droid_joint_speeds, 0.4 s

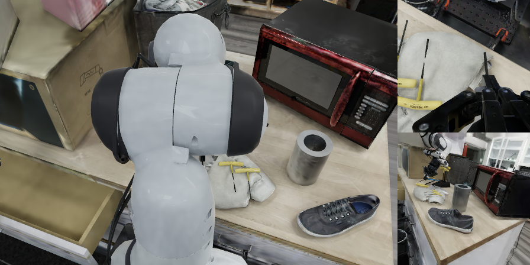R joints 11 5 3 -125 -2 94 -16, 366 80 119, -56 -18 -81, -46 88 12, 3. Camera -151 -93 854, 62 22 -76, 33 -94 -1

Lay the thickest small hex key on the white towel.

[-0.01, 0.23, -0.03, 0.07, -0.20, -0.25, -0.07, 1.00]
